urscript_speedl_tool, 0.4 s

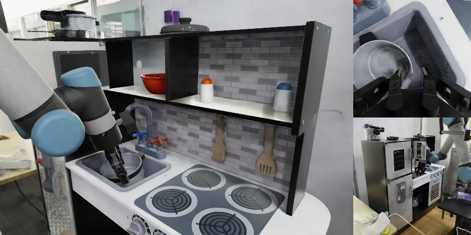R -151 330 596, 24 95 20, 37 10 -92, 34. Camera 328, 0 27 96, 100 0 0

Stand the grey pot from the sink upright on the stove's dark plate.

speedl(in_tool([0.000, 0.001, 0.041, 0.00, 0.00, 0.00]), a=5)
rq_move(153)
